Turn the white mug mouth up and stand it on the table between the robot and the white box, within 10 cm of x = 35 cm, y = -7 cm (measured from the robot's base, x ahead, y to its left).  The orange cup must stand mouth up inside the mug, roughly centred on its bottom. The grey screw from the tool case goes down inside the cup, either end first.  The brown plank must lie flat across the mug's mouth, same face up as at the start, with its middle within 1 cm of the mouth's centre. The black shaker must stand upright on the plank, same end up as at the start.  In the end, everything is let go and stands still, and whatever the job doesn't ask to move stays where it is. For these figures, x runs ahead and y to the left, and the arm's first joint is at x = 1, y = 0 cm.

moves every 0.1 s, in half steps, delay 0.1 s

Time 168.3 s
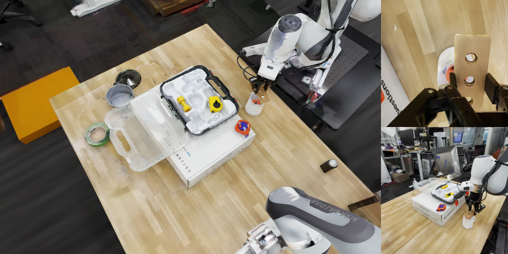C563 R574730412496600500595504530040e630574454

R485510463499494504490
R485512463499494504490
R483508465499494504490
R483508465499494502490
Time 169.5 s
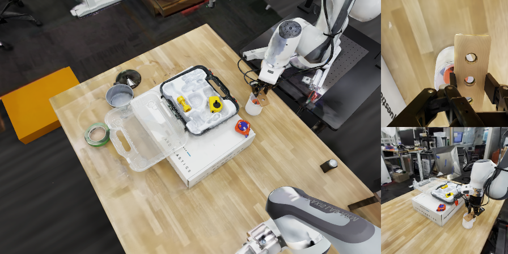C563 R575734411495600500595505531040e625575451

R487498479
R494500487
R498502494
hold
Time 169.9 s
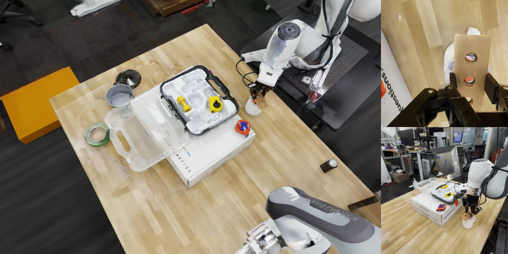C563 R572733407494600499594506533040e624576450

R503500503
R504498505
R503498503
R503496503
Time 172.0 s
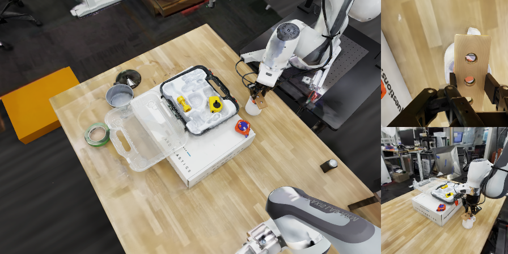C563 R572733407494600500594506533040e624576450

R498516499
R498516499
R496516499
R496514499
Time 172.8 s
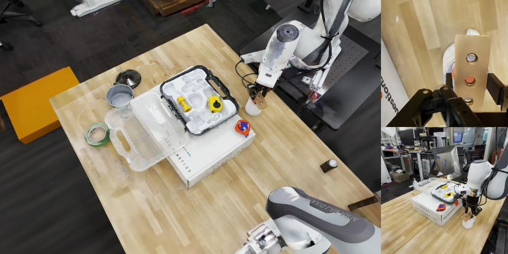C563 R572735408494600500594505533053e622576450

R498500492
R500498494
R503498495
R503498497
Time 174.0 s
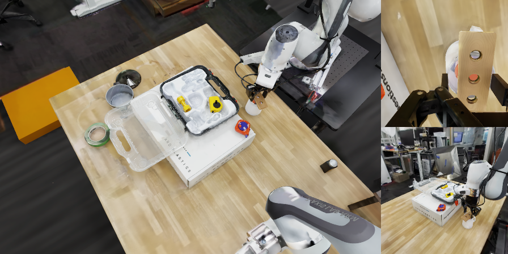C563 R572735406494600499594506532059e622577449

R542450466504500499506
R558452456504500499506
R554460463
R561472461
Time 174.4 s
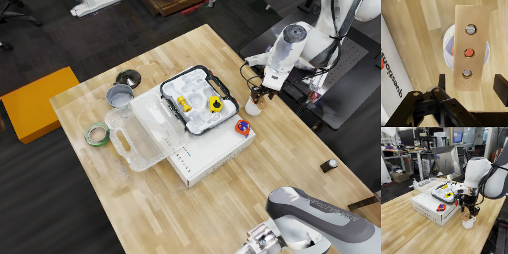C563 R577730399494600498594506534065e628575450

R565480458506504498500
R571486451506504498500
R573490445506502498500
R570492441506502498500
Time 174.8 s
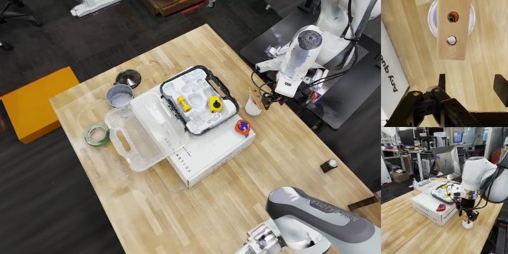C563 R586728391495600498594506535065e632574449

R568494440506502498500
R547496461506504498500
R544502460506504498500
R547506455506504498500
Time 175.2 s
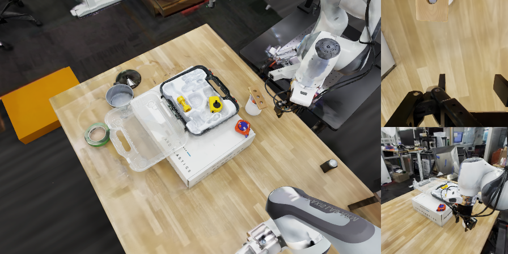C563 R596727382496600497593505536065e634574447

R558510443508502498500
R546508457508502498500
R546510453508502498500
R548512450506502500500
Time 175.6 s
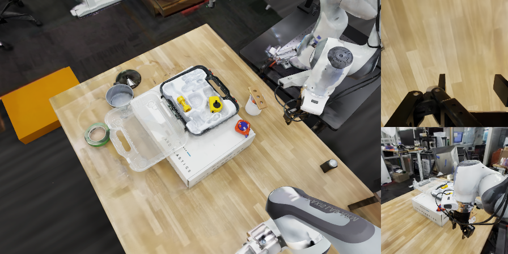C563 R604727374497600498593504536065e634575444

R556514442506502500500
R544512458506502500500
R545512455506502500500
R546512451508504500500
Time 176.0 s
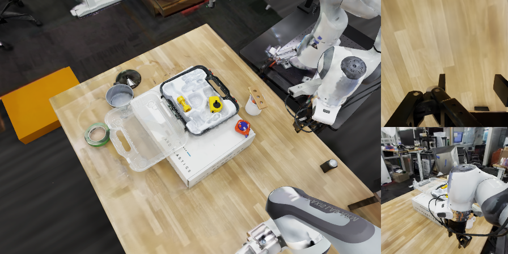C563 R612729366497600498593504537065e632577440

R554512442508502500500
R541512454506502500500
R542512452506502500500
R543514449506504500500
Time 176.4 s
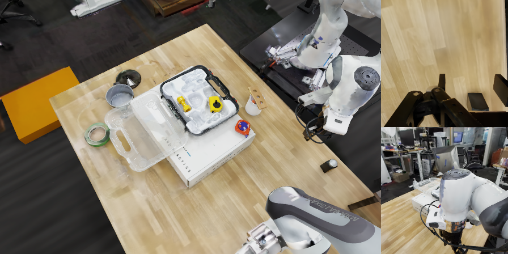C563 R620729358498600498593502537065e631579435

R551514441507504502500
R539512455507502502500
R541516454507502502500
R537518456507502502500
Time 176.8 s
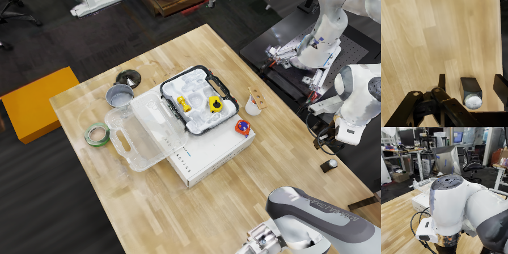C563 R629731349499600498593501538065e631581430

R536518454507504502500
R528516460507504504500
R519518467507504504500
R511518474506504505500
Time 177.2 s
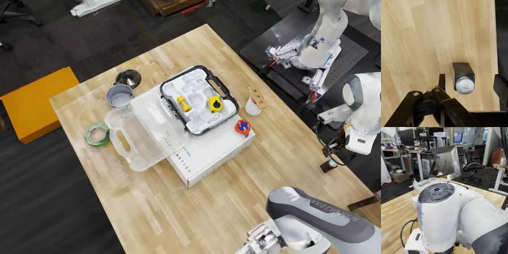C563 R636732343500600499592500538065e630584425

R506518477506504505500
R501516483506504507500
R498514486506504507500
R495512491506504507500
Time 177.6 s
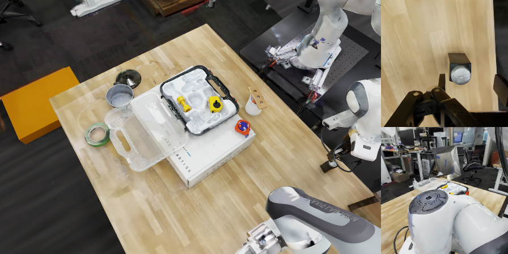C563 R640734338501600499593499538065e630586421

R494514493506502507500
R492516494506502507500
R492518494506504507500
R489516497506504507500
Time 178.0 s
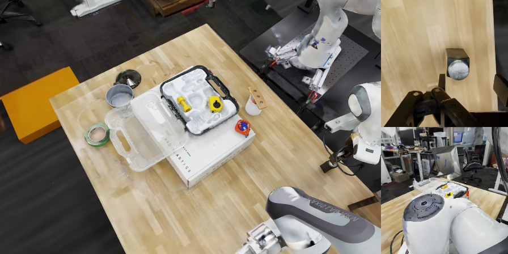C563 R642735337501600499592499538065e630588419

R485512500504504507500
R482510503504504507500
R483506505504504507500
R483506505504504507500
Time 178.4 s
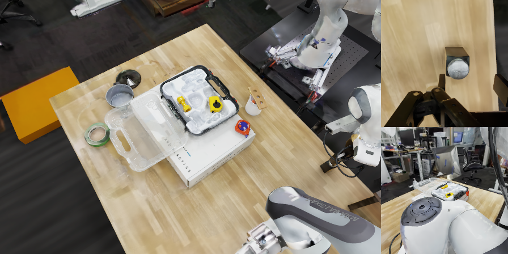C563 R642736336502600499593499538065e630589418

R485506505504504507500
R487504504504502507500
R492502502
R496502501
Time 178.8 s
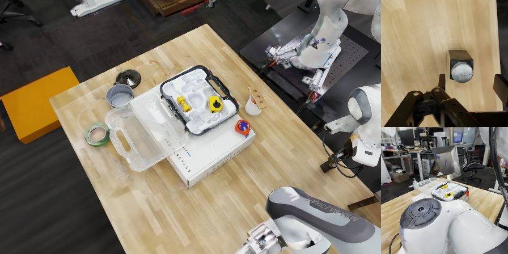C563 R640736336499600501593501537065e630589418

hold
hold
hold
hold
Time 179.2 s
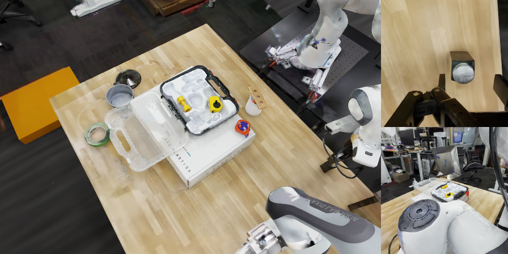C563 R640737336498600501593502537065e630589418

R498510499
R496522499499502498500
R495538497
R496550495
R500556492
R505556488
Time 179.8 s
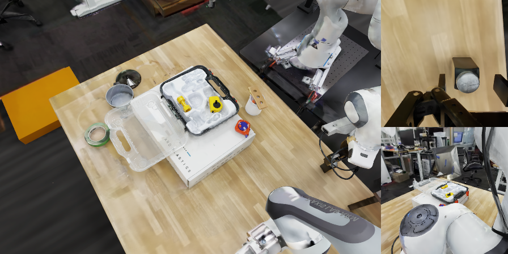C563 R638741337497600503593501536065e629592415

R506548486495502497493
R506540484495502497493
R506528484495500497492
R504520484
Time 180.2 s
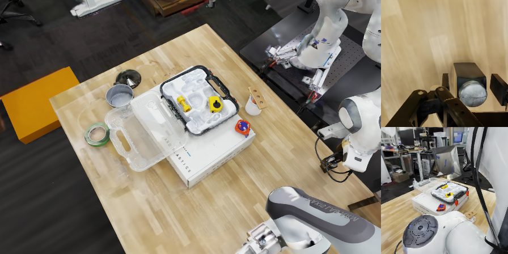C563 R638748337498600504593501536058e628596410

R504512486
R505506488495500497500
R505504490495500497500
R504502493495500497500
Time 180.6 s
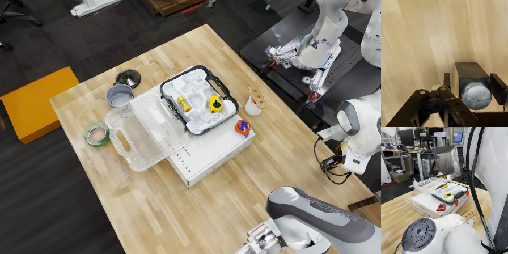C563 R638750336498600504593501536054e628597409

R505502494495500497466
R505500494495500497466
R505500496496500499469
R502500499496500499479
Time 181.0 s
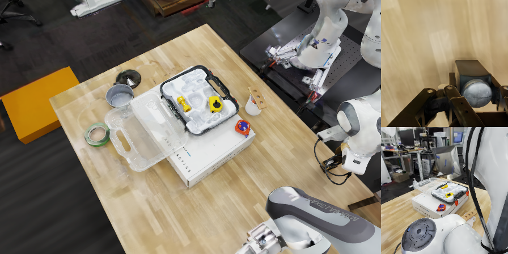C563 R639750335498600503593501536038e628598409

R501500502498500501485
R502500506500500500485
R502500506500500500485
R502500506
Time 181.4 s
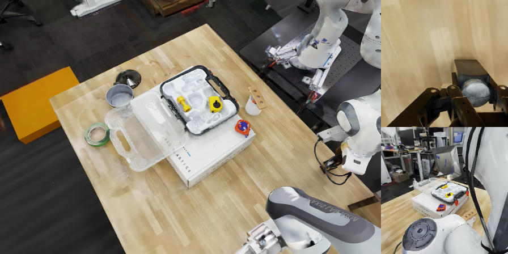C563 R639750335498600501593501536035e628598408

R502500506
R500500506
R500500506
R498488509
R497478511
R487460525
R474444539
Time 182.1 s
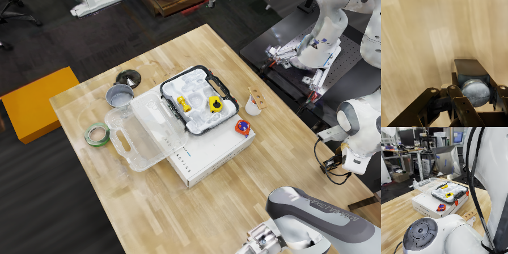C563 R639750335499600501593501536035e628598408

R456432555
R445428569
R448432570
R448438576
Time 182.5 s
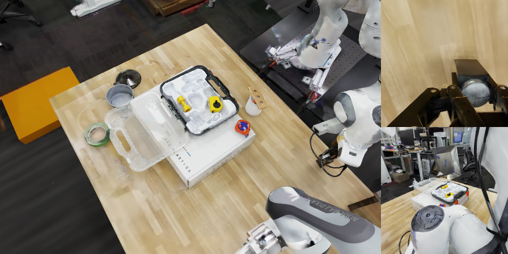C563 R633745340497600501594502535035e627592415

R448442578
R444446579
R458454563
R456454563499498498490
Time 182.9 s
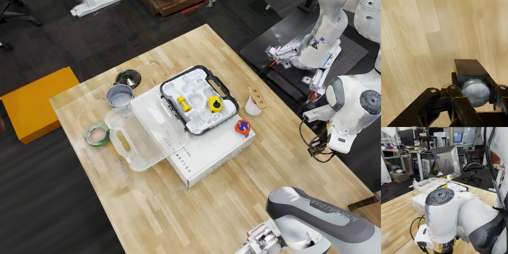C563 R625740349498600502594502535035e626587423

R457452565
R448450570
R457456557
R455454559498498501490
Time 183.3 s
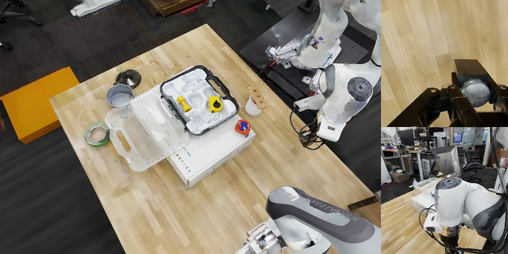C563 R616735359498600502594501534035e626582431

R454454562
R448452570
R458456556
R455456559
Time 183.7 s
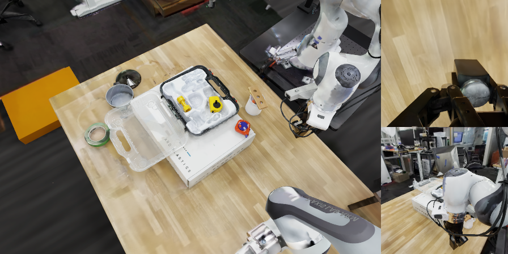C563 R609731367499600502594501533035e629578438

R454454562500498500490
R446452571
R457458559
R454458564
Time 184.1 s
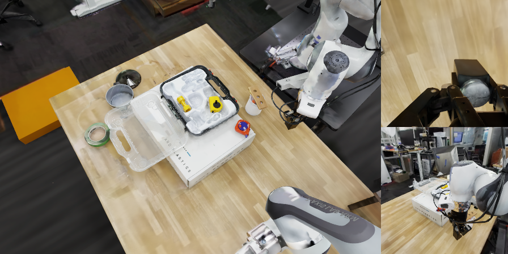C563 R601728375499600500595501532035e632576444

R454458568
R445456575
R456460563
R454462564
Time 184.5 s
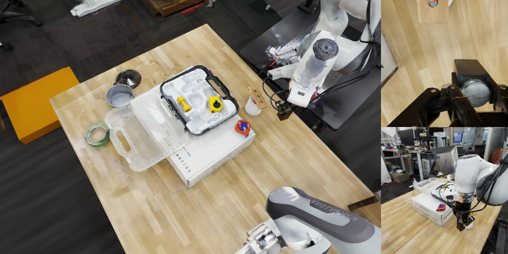C563 R593724383498600501595502532035e635574449

R453462566501498498490
R447462574
R458466561
R458470563
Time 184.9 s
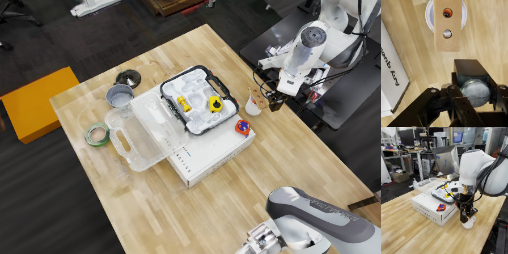C563 R585721392497600501595502532035e638573453

R460476560
R458478561
R469480549
R475486543
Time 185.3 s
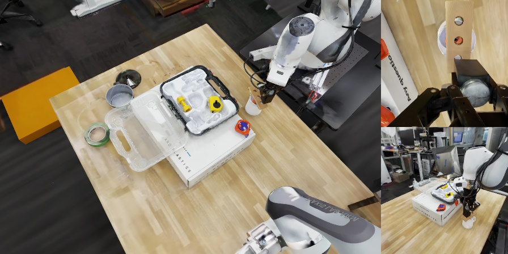C563 R578720400497600501595502531035e638572456

R479490535
R483494534
R482494530
R488494522
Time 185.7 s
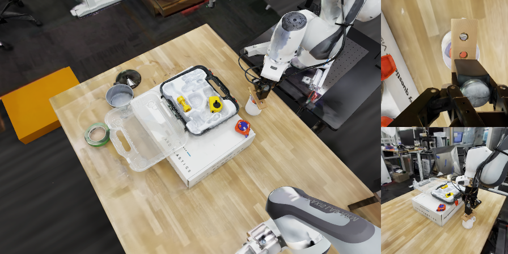C563 R574720404498600501595502531035e638572457

R490498516
R493504512
R493510512
R493512511
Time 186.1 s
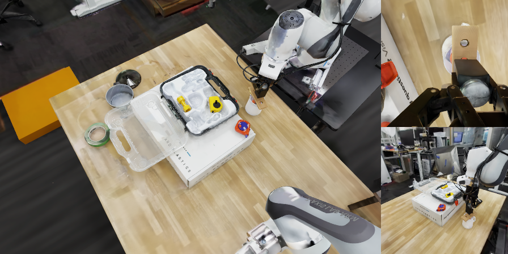C563 R573720406498600501595501531035e637572457

R490512507
R489514505
R489508505
R491504505
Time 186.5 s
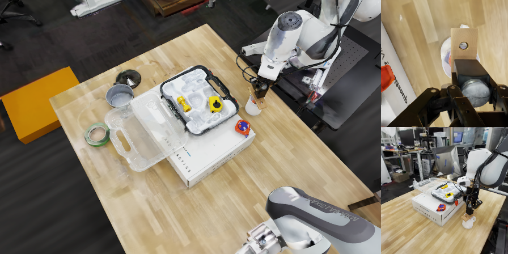C563 R573722407499600501595501531035e636573456

R490500503
R490498503
R490498503
R490498503
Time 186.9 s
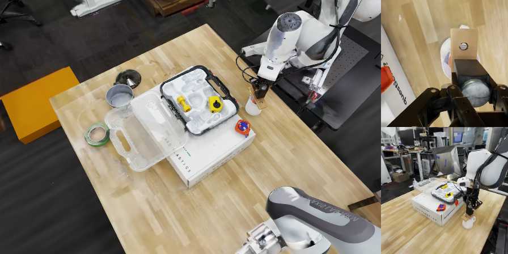C563 R573723407499600501595501531035e635573456

R490498503
R494498500
R496498495
R498498492
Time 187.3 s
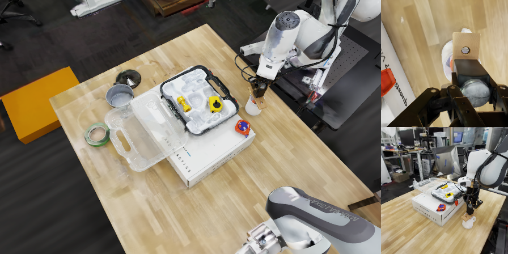C563 R572723408499600501595501533035e635573456

R500498494
hold
hold
hold
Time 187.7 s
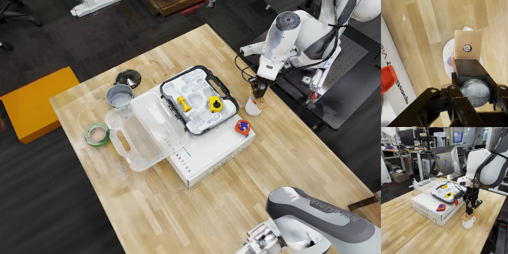C563 R572723408498600501594501533035e635573456

hold
R502506499
R502510499
R502512499
R500514500
R499514498
R499516498
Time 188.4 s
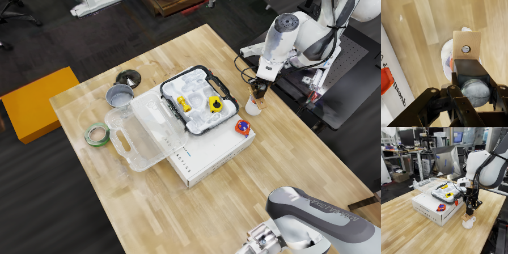C563 R573724408500600502594500533035e633573455

R498512499
R498508499
R498504499
hold
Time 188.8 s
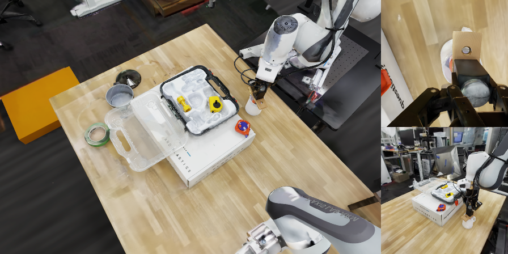C563 R573726408500600501594500533035e632574454

R498500499499502502529
R498500499501502502529
R500500500501502502528
R500500500501502502519
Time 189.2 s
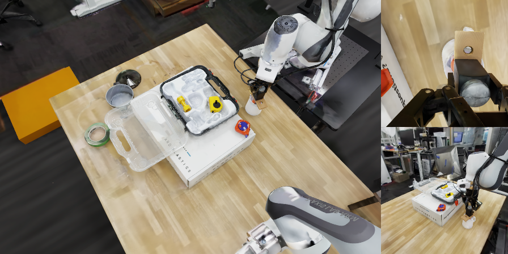C563 R572726408499600501594500533049e631574454

R502500499500502500511
hold
hold
hold
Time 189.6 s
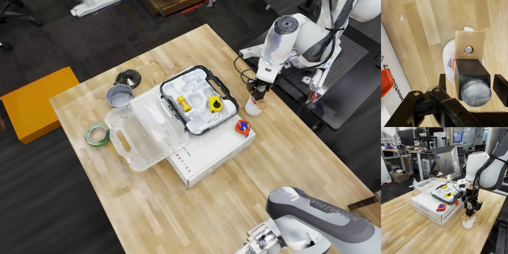C563 R572726407499600501594501533064e632573454

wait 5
R502490501
R502478501
R502460501
R502440501
R502414501
R504394501
R506382500498498501513
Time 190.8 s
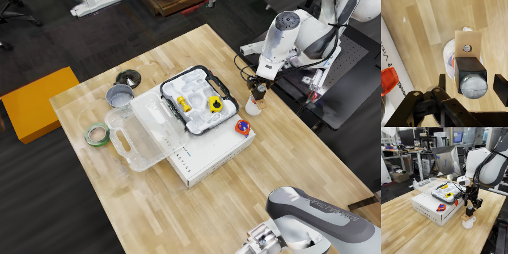C563 R572720408499600502595501531065e637573457

R508376500498496501513
R512386498498496499513
R514400498
R513432496497496497500
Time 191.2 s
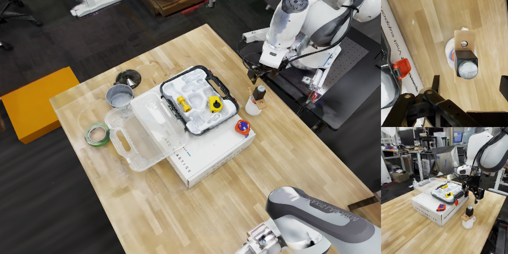C563 R571705408497600503595502530079e649572463

R513458496497494497500
R513478496497494497500
R513486496496494495500
R513488496496496495500
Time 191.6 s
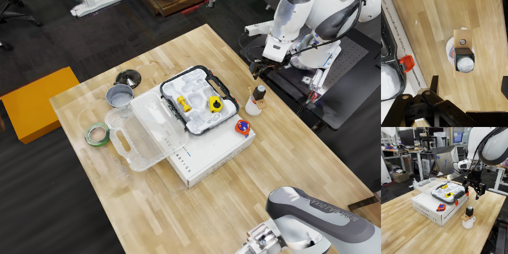C563 R571700408496600503595503531081e654572466

R513488496496496495500
R509488495
R503488497
R502492499
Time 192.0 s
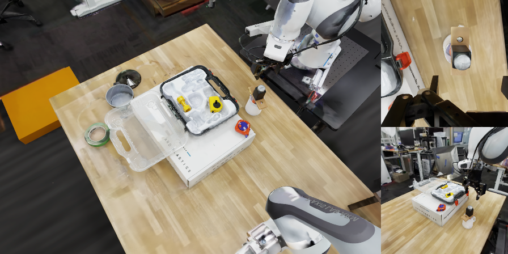C563 R572699408498600502595501532081e655572467

R500496500
hold
hold
hold
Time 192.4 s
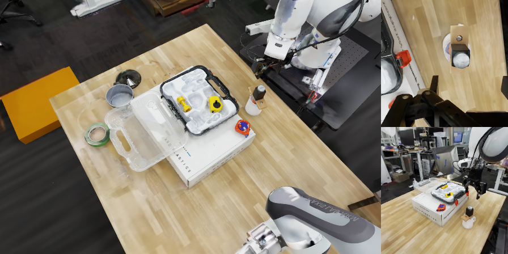C563 R573698408498600501595501532081e656572468

hold
hold
hold
hold
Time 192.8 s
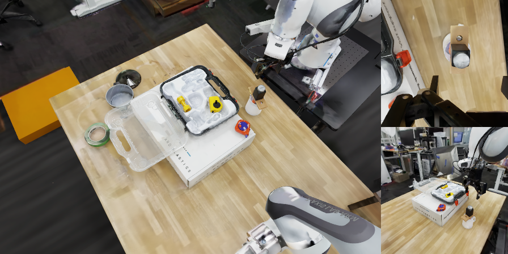C563 R573698408498600501595501532081e656572468

hold
hold
hold
hold
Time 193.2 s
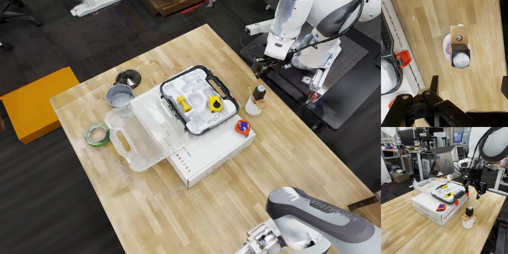C563 R573698408498600501595501532081e656572468

hold
hold
hold
hold
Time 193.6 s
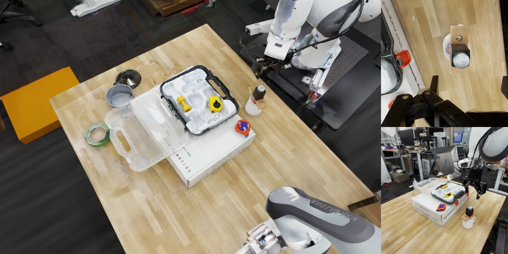C563 R573698408498600501595501532081e656572468

done
